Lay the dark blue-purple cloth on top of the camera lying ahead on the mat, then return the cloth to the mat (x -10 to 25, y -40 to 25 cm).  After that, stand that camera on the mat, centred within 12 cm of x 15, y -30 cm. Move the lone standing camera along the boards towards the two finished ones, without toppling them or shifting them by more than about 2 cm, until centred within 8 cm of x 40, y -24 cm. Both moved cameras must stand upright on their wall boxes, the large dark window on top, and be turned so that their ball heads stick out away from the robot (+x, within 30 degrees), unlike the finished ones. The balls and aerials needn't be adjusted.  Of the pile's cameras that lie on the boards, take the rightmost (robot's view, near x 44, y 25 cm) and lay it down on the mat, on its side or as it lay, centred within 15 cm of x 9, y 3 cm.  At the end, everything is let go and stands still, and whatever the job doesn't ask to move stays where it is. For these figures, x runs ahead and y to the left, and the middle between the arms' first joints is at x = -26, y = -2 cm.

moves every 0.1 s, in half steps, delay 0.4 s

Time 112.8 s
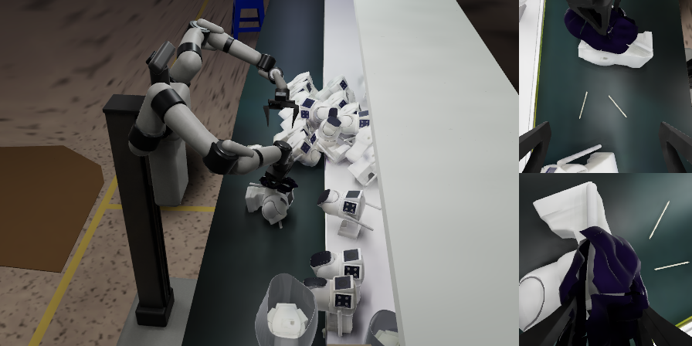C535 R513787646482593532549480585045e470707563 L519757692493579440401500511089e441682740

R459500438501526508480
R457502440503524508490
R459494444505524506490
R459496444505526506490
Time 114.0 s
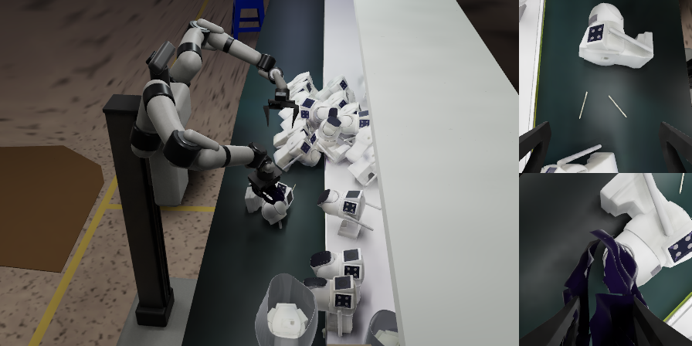C535 R501780617494594534578483560041e446690546 L519757692493579440401500511089e441682740

R470530465505520506490
R476546481504516504490
R477546491504510504490
R487552495
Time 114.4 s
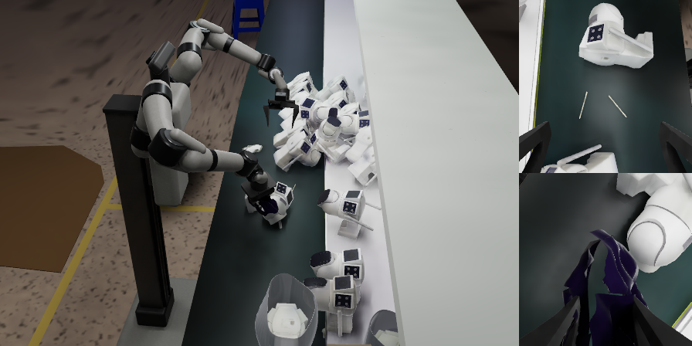C535 R496783604498594534587485547041e437688542 L519757692493579440401500511089e441682740

R494562503
R493572511e528554497
R494544517e516540496
R494538515
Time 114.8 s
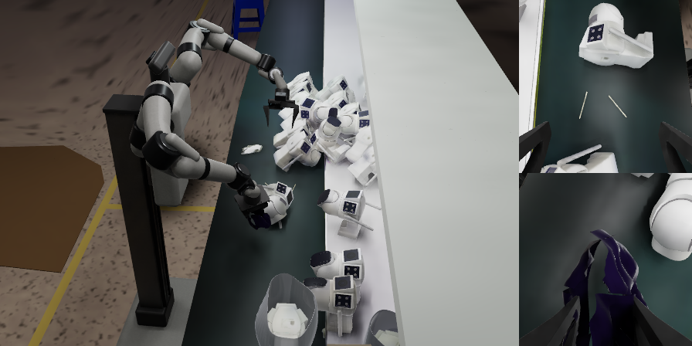C535 R492791600499594535591486540041e435690541 L519757692493579440401500511089e441682740

R499538508
R495542509
R492528515
R494520515
